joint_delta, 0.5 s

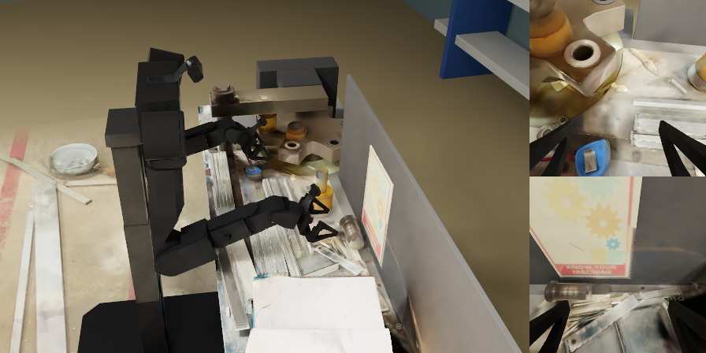R joints 2 4 -1 -113 -6 -1 42, 445 -221 198, 93 1 -36, 1 -100 -2, 99. L joints -17 -8 10 120 11 3 -55, 333 290 129, 76 8 -65, 12 -99 2, 86. Camera 68 -1545 1286, 12 82 -56, 99 -14 0

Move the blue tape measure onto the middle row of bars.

R500500500500500500500499 L444484535506525502470499
